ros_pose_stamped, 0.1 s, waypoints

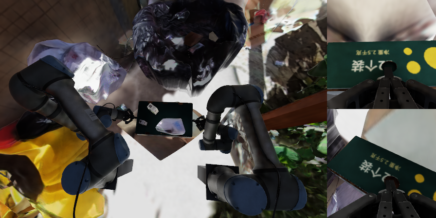R 381 -212 115, 37 74 -56, -83 -1 -56, 1. L 373 261 116, 6 -72 -69, 100 1 8, 0. Camera 112 -42 1200, 31 7 -95, 8 -100 -5
right_pose: {position: {x: 0.3812, y: -0.2119, z: 0.1150}, orientation: {x: -0.707, y: 0.528, z: 0.085, w: 0.463}}
right_gripper: {position: 0.0012}
left_pose: {position: {x: 0.3729, y: 0.2609, z: 0.1159}, orientation: {x: 0.657, y: 0.645, z: -0.248, w: 0.302}}
left_gripper: {position: 0.0000}

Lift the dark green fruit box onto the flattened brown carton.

right_pose: {position: {x: 0.3806, y: -0.2104, z: 0.1028}, orientation: {x: -0.703, y: 0.539, z: 0.102, w: 0.452}}
right_gripper: {position: 0.0013}
left_pose: {position: {x: 0.3723, y: 0.2584, z: 0.1096}, orientation: {x: 0.652, y: 0.650, z: -0.261, w: 0.291}}
